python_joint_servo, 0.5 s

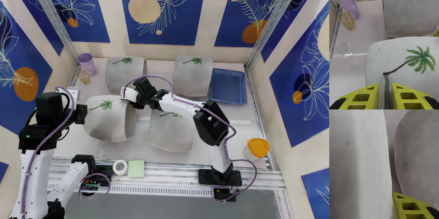R joints 51 115 87 -13 -5 -35, 343 137 151, 41 64 -65, 90 -18 39, 11. L joints -1 38 63 -65 1 3, 194 299 301, 77 -3 -63, -5 -100 -2, 10. Camera -180 -42 930, 51 1 -86, 3 -100 1
right.servo_j([0.893, 2.006, 1.524, -0.233, -0.084, -0.606])
right.gripper.move(0.011)
left.servo_j([-0.010, 0.663, 1.107, -1.129, 0.017, 0.057])
left.gripper.move(0.010)

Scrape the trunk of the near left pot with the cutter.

right.servo_j([0.896, 2.007, 1.518, -0.237, -0.078, -0.614])
right.gripper.move(0.000)
left.servo_j([-0.167, 0.828, 1.215, -1.138, 0.050, 0.056])
left.gripper.move(0.000)
